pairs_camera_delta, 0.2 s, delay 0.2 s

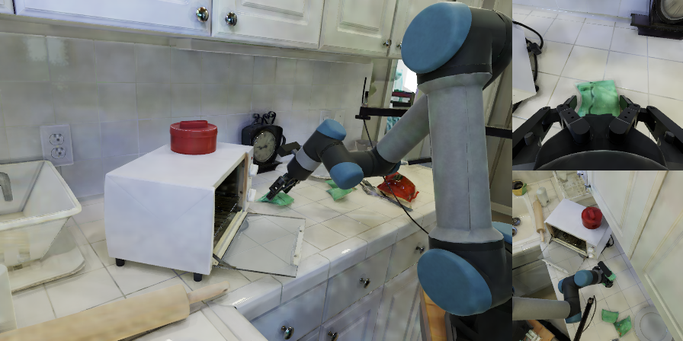R 70 76 1112, -50 66 57, 61 -20 77, 85. Camera 440, 7 -95 -31

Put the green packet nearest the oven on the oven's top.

position x=-2 y=+9 z=+3
